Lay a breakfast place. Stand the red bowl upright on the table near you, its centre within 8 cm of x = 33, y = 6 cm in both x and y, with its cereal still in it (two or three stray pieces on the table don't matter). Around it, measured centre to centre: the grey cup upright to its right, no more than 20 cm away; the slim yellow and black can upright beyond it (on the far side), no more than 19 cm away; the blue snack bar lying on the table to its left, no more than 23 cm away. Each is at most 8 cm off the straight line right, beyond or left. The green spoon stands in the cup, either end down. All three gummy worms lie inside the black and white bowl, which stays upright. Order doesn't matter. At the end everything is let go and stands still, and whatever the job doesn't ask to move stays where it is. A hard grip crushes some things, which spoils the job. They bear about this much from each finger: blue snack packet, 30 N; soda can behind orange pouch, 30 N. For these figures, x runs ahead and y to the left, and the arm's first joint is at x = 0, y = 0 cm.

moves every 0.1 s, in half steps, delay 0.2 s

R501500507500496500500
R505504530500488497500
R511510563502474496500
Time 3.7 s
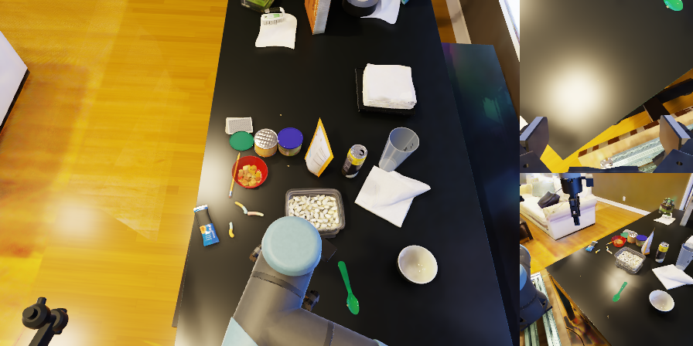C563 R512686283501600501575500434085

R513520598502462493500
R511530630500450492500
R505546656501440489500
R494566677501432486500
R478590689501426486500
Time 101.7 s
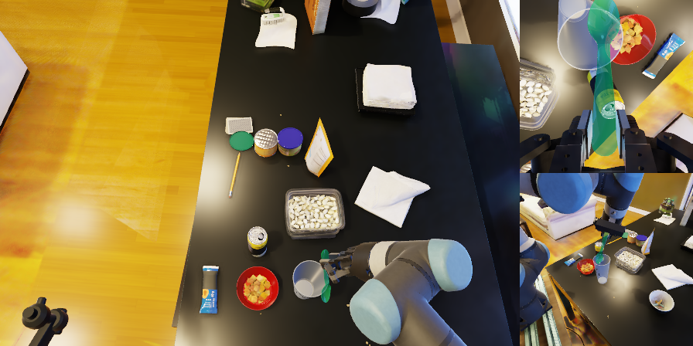C563 R539699298456587522421473445019

R459484505558492496490
R461484508557492495490
R473490506542496492490
R489494502520498495490
R499498501506500497490
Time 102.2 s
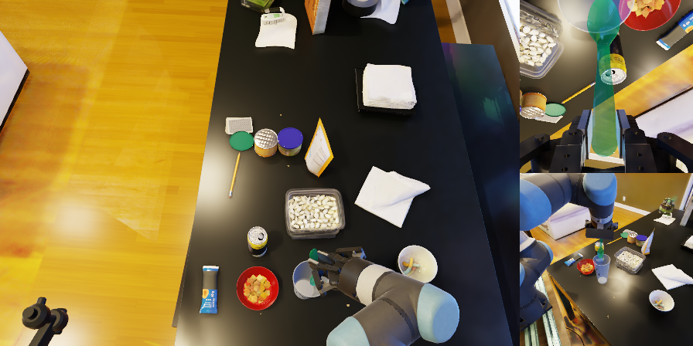C563 R532697298455577546423493437019

hold
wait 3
R504510502
R510542505
R516586509
R516622509
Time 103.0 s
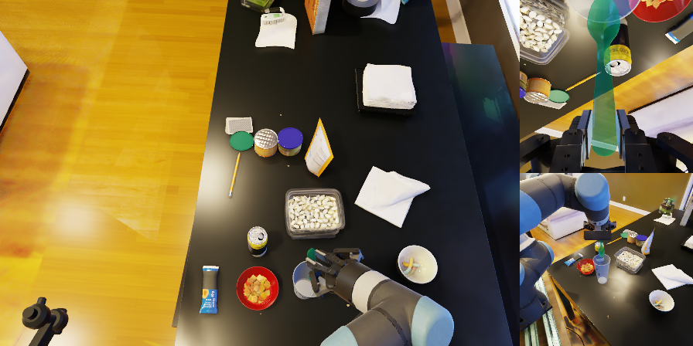C563 R531698299456573552423500436019

R510640505
R496642498
R485630492
R481604490
R482566492
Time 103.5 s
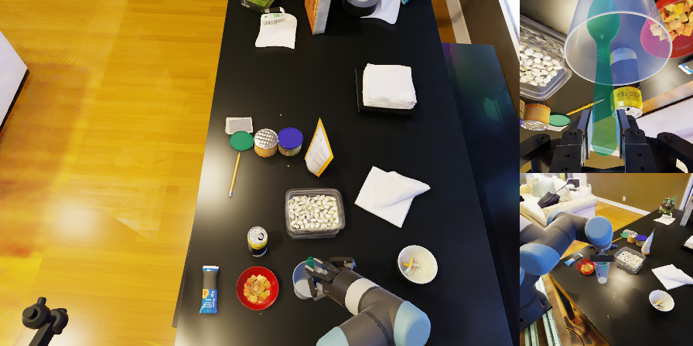C563 R534722300457573552423500436019

R490530495
R496508498
hold
hold
hold
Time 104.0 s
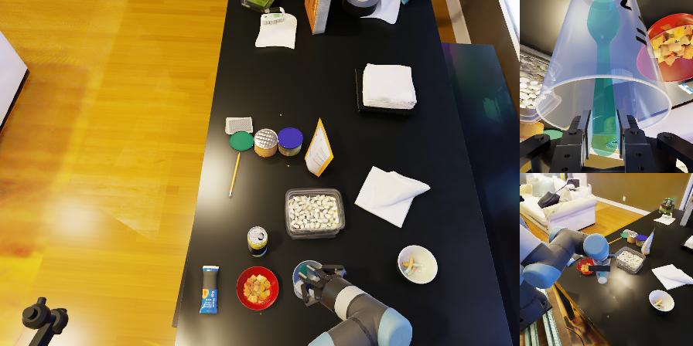C563 R531736299456573552423500436019

R500512500
R500522500
R500520500
R497508500500500500514
R499500499500500500513
R500488500500500500513
R500476500500500500507
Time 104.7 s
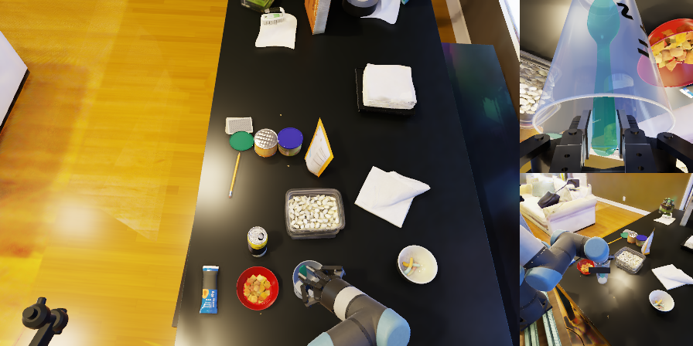C563 R531739299456573552423500436019

R500466500
R500466500
R501466501
R501466501
R501466501500500500540
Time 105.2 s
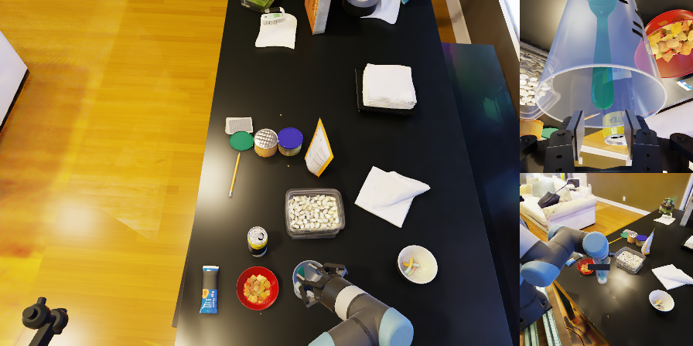C563 R530733299456573552423500436032

R501466501500500500540
R501476501500500500540
R501488501500500500540
R501496501500500500528
R501498501501500499516
